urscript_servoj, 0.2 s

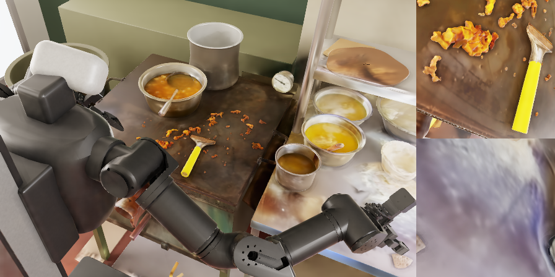R joints 8 -59 -43 -68 -57 53 -6, 357 -859 50, 52 -52 -68, -71 -70 -1, 56. L joints -12 54 -13 -148 63 73 -5, 334 77 73, 33 -62 -71, -89 -46 0, 92. Camera -446 -608 1006, 67 30 -68, 43 -90 2
servoj([0.1331, -1.0263, -0.7437, -1.1850, -0.9933, 0.9209, -0.1127]) # right
rq_move(101) # right
servoj([-0.2165, 0.9492, -0.2352, -2.5886, 1.0941, 1.2825, -0.0918]) # left
rq_move(0) # left

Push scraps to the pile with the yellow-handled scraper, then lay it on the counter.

servoj([0.2790, -1.0476, -0.7805, -1.3874, -1.1649, 0.9710, -0.1950]) # right
